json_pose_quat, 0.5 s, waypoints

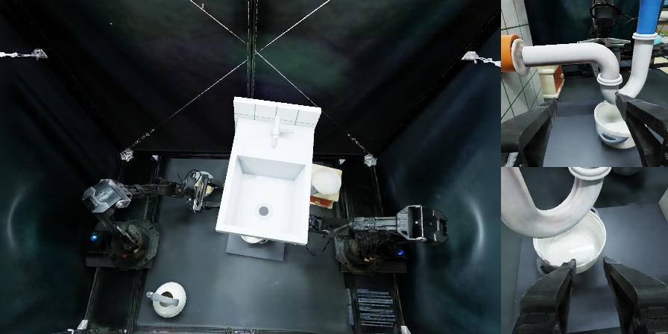R 74 -104 125, 18 83 -53, 98 -21 0, 27. L 157 87 192, -14 -99 5, -99 14 1, 59. Camera -219 2 1236, 44 -1 -90, 2 -100 2
{"right": {"position": [0.074, -0.104, 0.125], "rotation": [0.306, -0.681, -0.548, -0.377], "gripper": 0.027}, "left": {"position": [0.157, 0.087, 0.192], "rotation": [0.549, 0.457, -0.518, 0.472], "gripper": 0.059}}

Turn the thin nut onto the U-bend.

{"right": {"position": [0.074, -0.104, 0.126], "rotation": [0.306, -0.682, -0.547, -0.378], "gripper": 0.028}, "left": {"position": [0.169, 0.106, 0.200], "rotation": [0.525, 0.476, -0.523, 0.474], "gripper": 0.060}}
